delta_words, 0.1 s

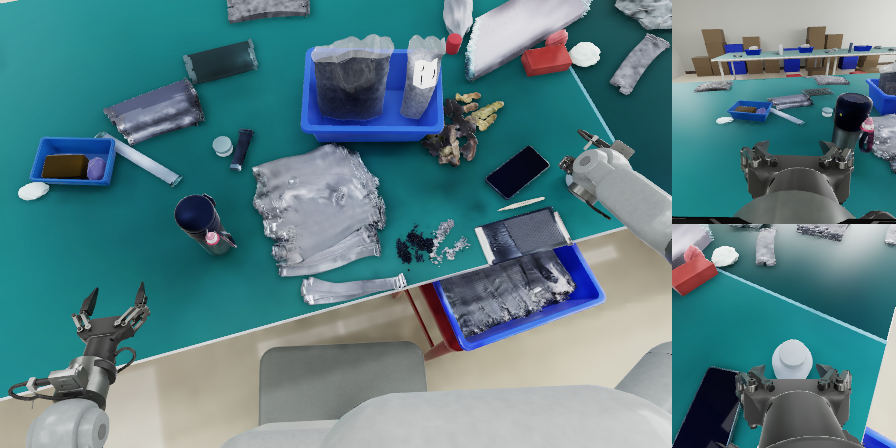R 633 997 526, 39 82 42, 74 0 -67, 89. L -426 845 201, -12 42 90, 99 0 14, 89. Camera 1035, 0 93 37, 100 0 0

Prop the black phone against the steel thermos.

R left 15 up 39 near 19 tipaway 0 open 1 L right 0 tipaway 0 open 1
